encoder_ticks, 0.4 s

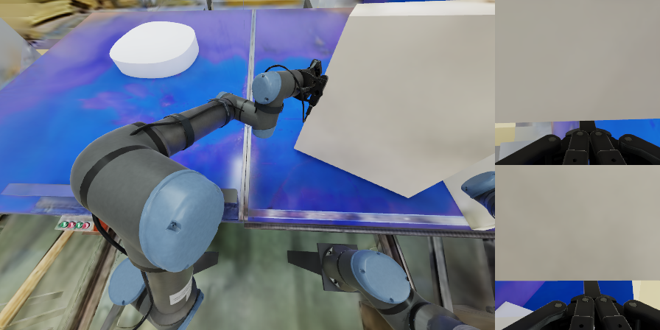R joints -141 -86 -128 13 134 -107, 340 -736 396, 96 -14 -26, 26 -2 97, 0. L joints -117 -122 -83 4 69 88, 623 -267 375, 58 -74 -33, -31 17 -93, 0. Camera 70 1 749, 47 2 -88, -1 -100 -3
443,1071,589,2195,3571,827,0,719,662,1109,2092,2833,3054,0

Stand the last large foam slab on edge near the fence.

441,1071,590,2200,3574,828,0,714,657,1121,2088,2830,3058,0
